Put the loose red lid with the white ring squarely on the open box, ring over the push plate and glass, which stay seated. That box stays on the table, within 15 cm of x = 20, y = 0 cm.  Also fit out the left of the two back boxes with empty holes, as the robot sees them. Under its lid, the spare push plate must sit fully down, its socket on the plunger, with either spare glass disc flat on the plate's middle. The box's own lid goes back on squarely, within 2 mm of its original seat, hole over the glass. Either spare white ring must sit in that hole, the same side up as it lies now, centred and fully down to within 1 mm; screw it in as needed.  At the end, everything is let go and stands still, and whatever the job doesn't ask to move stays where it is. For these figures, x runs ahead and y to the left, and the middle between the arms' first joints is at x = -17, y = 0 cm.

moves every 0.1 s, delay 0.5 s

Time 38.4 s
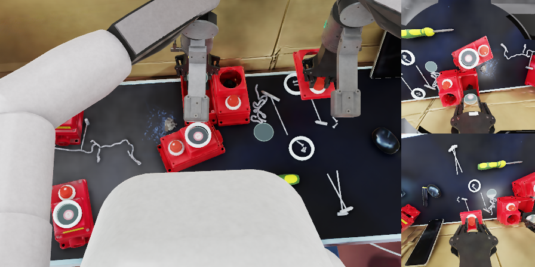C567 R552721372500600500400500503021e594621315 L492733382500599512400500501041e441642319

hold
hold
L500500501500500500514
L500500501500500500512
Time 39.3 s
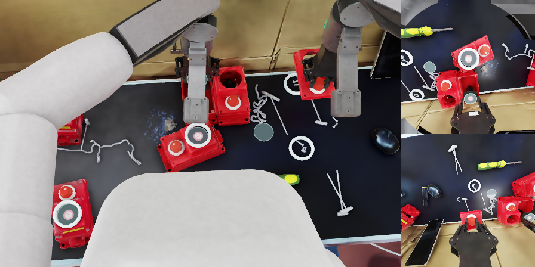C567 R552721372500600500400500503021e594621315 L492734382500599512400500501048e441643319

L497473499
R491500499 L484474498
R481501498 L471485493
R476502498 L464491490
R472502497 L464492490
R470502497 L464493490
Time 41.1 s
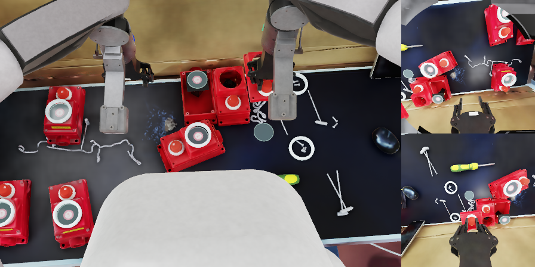C567 R526722371500600500400500504021e578622323 L458723372500599511400500501052e407630309

R467503495 L464493490
R468503496e472500503 L473494492
R471502497e473499502 L481496494
R477501498 L487497496
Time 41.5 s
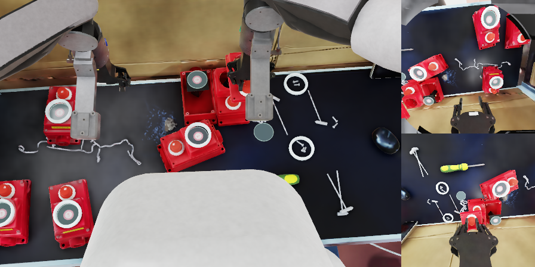C567 R516722371500600500400500504021e571623325 L448721368500599511400500501052e399629303

R482501499 L489497497
R488502498 L493498498
R489502498 L497498500
R489502498
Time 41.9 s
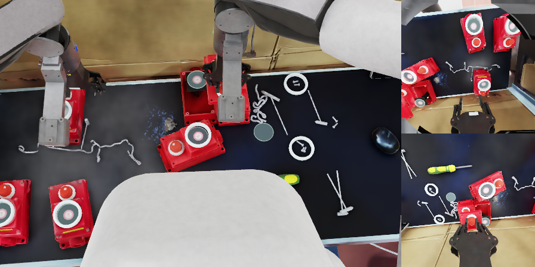C567 R504723370500600499400500504021e563624327 L436720365500599511400500501052e393628297

R489501497
R491501497e490497499
R491501498e490497499
R493500500
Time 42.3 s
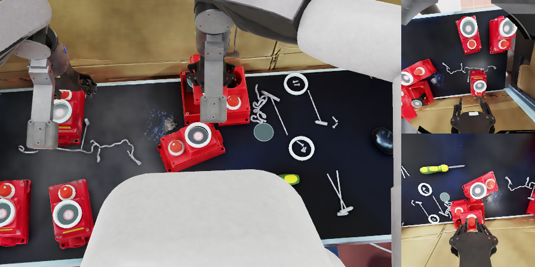C567 R498723370500600500400500504021e556624328 L432719364500599511400500501052e390628295

R493500500
R495501499
R497502498
R499501498
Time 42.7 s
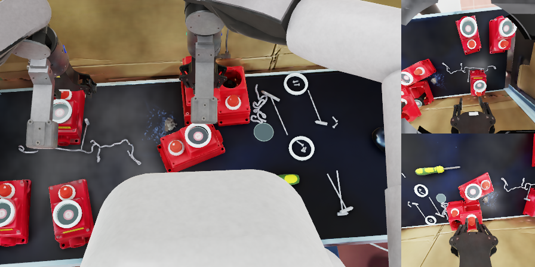C567 R494723369500600499400500504021e553624328 L432719364500599512400500501052e390628294

hold
hold
hold
hold
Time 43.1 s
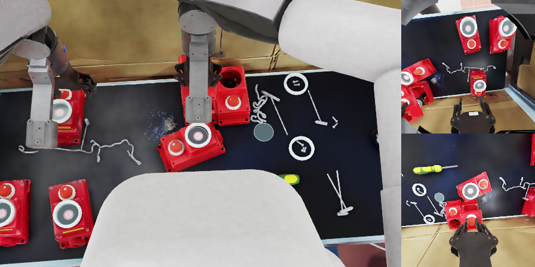C567 R492723370500600500400500503021e551624328 L432719364500599512400500501052e390628294

R500508499
R500515499
R501519499
R502517500
R502511500
R501509501
R501509501
R501509500
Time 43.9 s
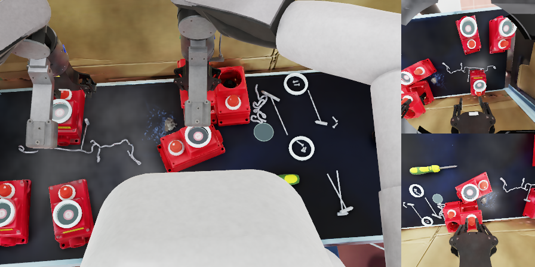C567 R492727369500600500400500503021e550626328 L432719364500599512400500501052e390628294

R501507501
R502506501
R502506501e503509501
R502505501e504509501
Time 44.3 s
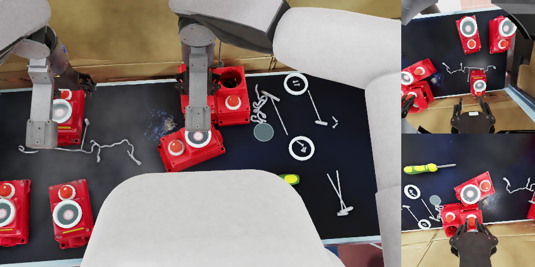C567 R492732369500600500400500503021e549629328 L432719364500599512400500501052e390628294

R500505500
R501504501
R501503501
R501502501
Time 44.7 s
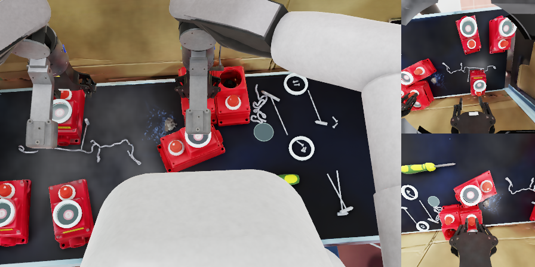C567 R492734369500600500400500503021e549631328 L432719364500599512400500501052e390628294

hold
hold
hold
hold
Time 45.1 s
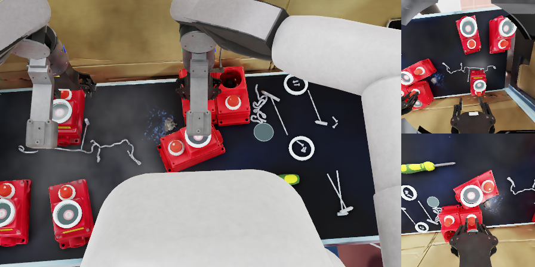C567 R492736369500600500400500503021e550633328 L432719364500599512400500501052e390628294

hold
hold
hold
R501500500
R501499500
hold
R502499500
R502500500
R501502501
R501502501
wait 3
R500500500500500500517
R500499500500500500517
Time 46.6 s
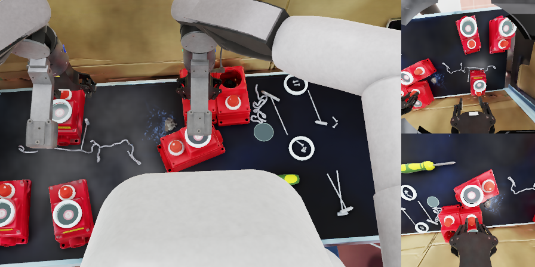C567 R493736369500600500400500504021e550633328 L432719364500599512400500501052e390628294

R500499500500500500513
hold
R500486500
R500472500
R513473507503500500527
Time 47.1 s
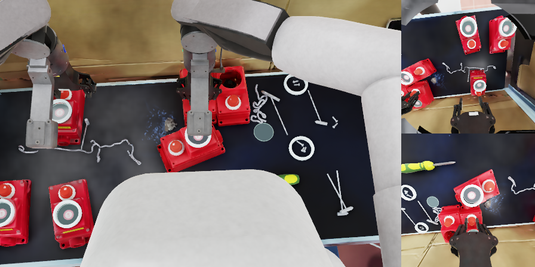C567 R493736369500600500400500504030e550633328 L432719364500599512400500501052e390628294

R527482511505500500527
R529489509504500500517
R530494509504500501500
R533498510504499501500
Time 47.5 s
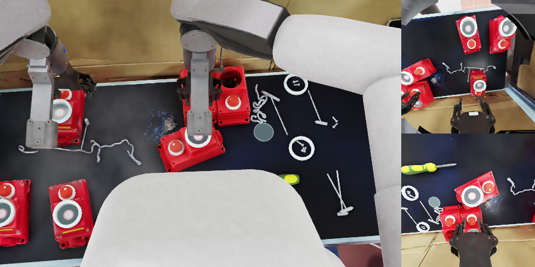C567 R493733369501600499400501503037e551632328 L432719364500599512400500501052e390628294

R537500510504500500500
R536500510504500500500
R536501511504499500500
R535501510504499500500e530503493
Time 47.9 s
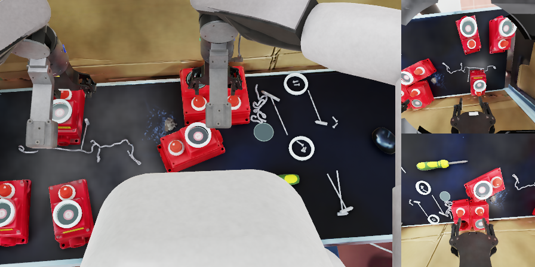C567 R502727371500600505400500502064e560625328 L432719364500599512400500501052e390628294

R534505511504500500500e528507493
R531510511503501501500
R531512511502500501500
R529514511502500500500
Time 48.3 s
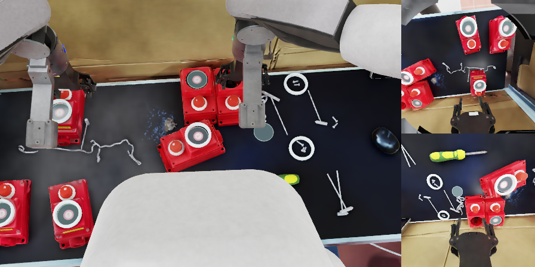C567 R516728375500599511400500501065e571623325 L432719364500599512400500501052e390628294

R526514512
R520513509501500500500
R517510508
R513508505e507510498
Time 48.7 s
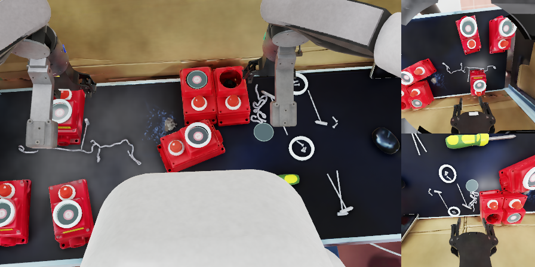C567 R529730380500599517400500499065e580625323 L432719364500599512400500501052e390628294

R510506505e507510498
R507506504501501501500
R507505503
R507504503
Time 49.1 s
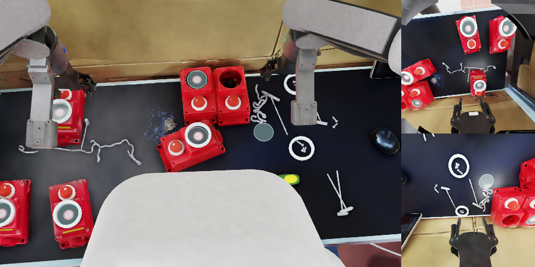C567 R539735384500598519400500498065e584628321 L432719364500599512400500501052e390628294

R506504503
R507504503
R507504503
R505502502
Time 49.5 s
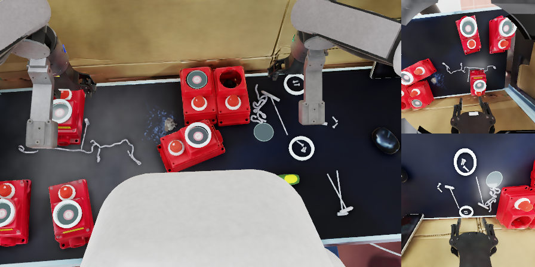C567 R542737386500598520400500498065e586631321 L432719364500599512400500501052e390628294

R502501500
hold
hold
R503510500
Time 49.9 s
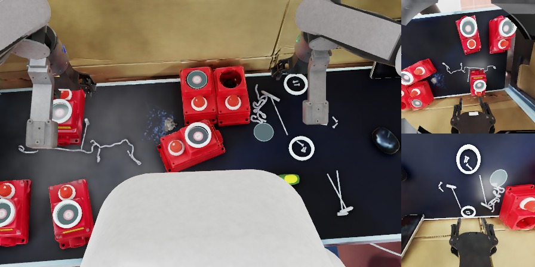C567 R544739387500598521400500499065e586631321 L432719364500599512400500501052e390628294

R505519501
R504521500
R501519499
R500512500
R500506500
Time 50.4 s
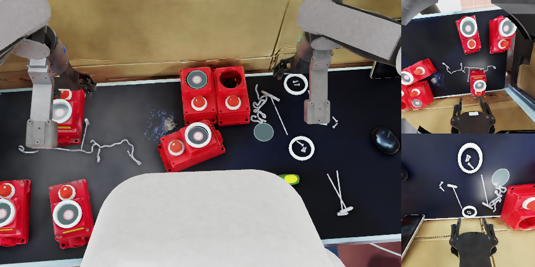C567 R545740387500598521400500499065e586632321 L432719364500599512400500501052e390628294

hold
hold
R500500500501500500476
R500500500501500500476
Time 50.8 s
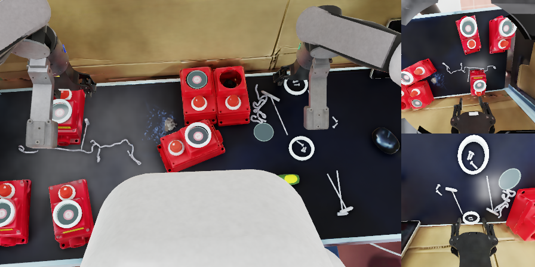C567 R546747387500598520400500499065e585636321 L432719364500599512400500501052e390628294

R500500499500500500485
R500500500500500500490
R500500500500500500490
R500500500500500500490
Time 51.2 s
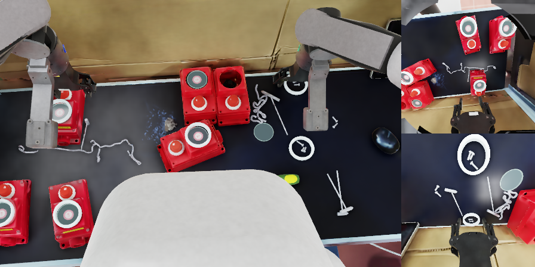C567 R546748387500598521400500499060e584637321 L432719364500599512400500501052e390628294

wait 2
R500487500
R499474501
R491459503
R484450502
R473461500e500488500
R467476500e492497503
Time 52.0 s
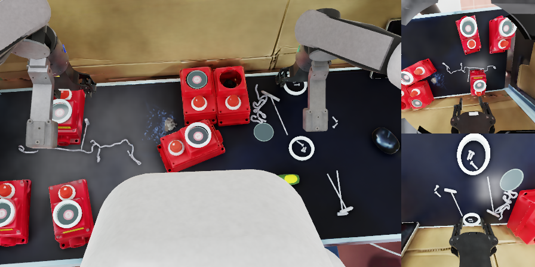C567 R546747387500598520400500499052e585636321 L432719364500599512400500501052e390628294

R462485496
R474491497
R474491498
R469491498
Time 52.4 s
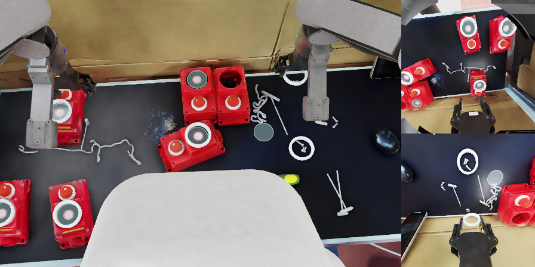C567 R543733387501598520400501499052e586629320 L432719364500599512400500501052e390628294

R462489498
R475492499
R474495499
R468497498
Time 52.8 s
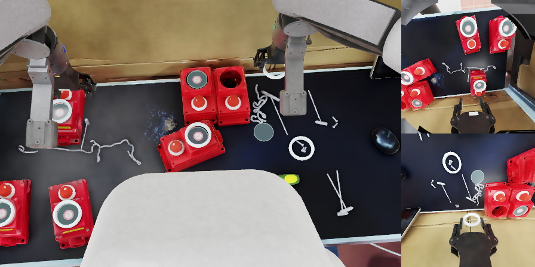C567 R531727386500598520400500499052e582628322 L432719364500599512400500501052e390628294

R460498495
R474499497
R475499497
R473500498
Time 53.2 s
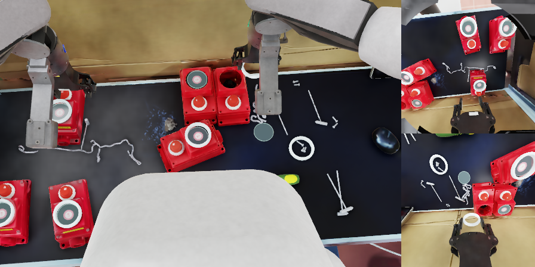C567 R520724385500598520400500499052e575628325 L432719364500599512400500501052e390628294

R471500496
R477500497
R483500498
R486500498
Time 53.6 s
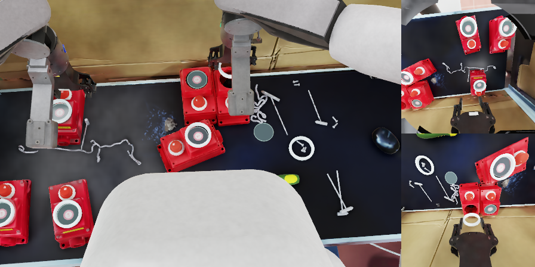C567 R508724384500598521400500499052e567628327 L432719364500599512400500501052e390628294

R488500499
R489499499
R490500499
R491500499
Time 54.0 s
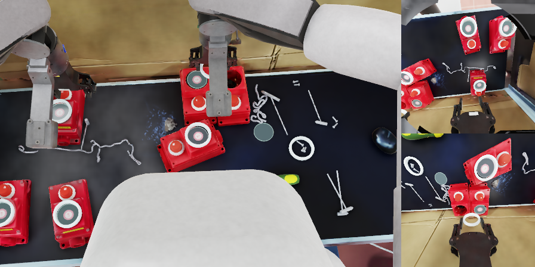C567 R499724383500598521400500499052e560629328 L432719364500599512400500501052e390628294

R491500498
R491499499
R493500499
R496500500
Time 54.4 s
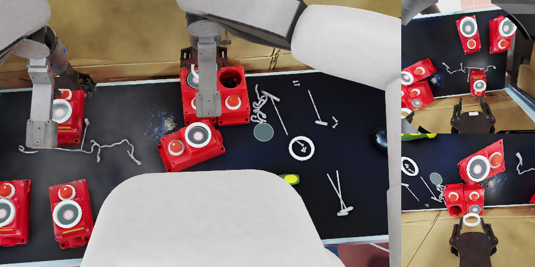C567 R495724383500598521400500499052e556630328 L432719364500599512400500501052e390628294

hold
hold
hold
hold
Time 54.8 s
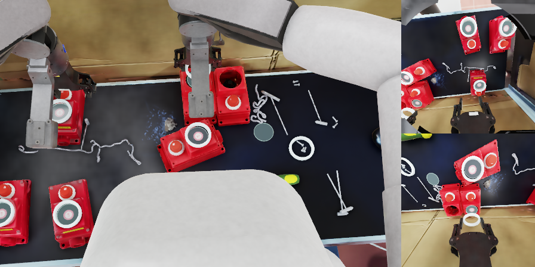C567 R492724383500598521400500499052e554631328 L432719364500599512400500501052e390628294

hold
hold
hold
R501504498
R501508496
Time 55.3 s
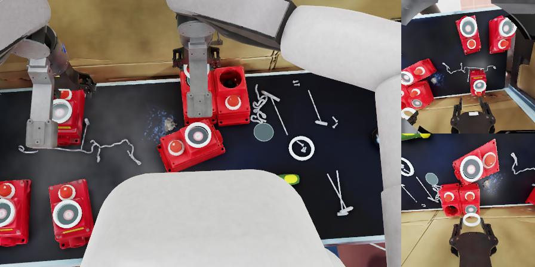C567 R491724383500598521400500499052e553631328 L432719364500599512400500501052e390628294

R502510497
R502511499
R502507501
R501506501
R501506501
R501507500
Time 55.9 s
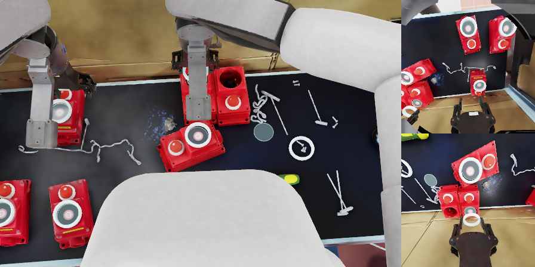C567 R491725382499598521400500499052e553631328 L432719364500599512400500501052e390628294

R501507500
R500508500
R500506500
R500503500
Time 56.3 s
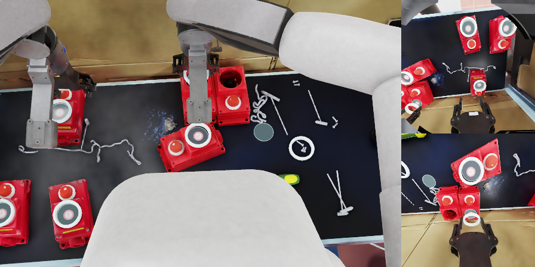C567 R491728382500598521400500499052e553633328 L432719364500599512400500501052e390628294

hold
hold
hold
hold
